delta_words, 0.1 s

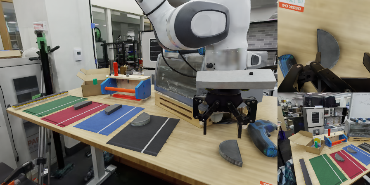R 203 242 414, 2 100 -2, -93 2 37, 72. Camera 305, -1 28 96, 100 5 0

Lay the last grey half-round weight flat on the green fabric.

R right 18 down 5 away 6 tipaway 1 tipleft 1 close 1
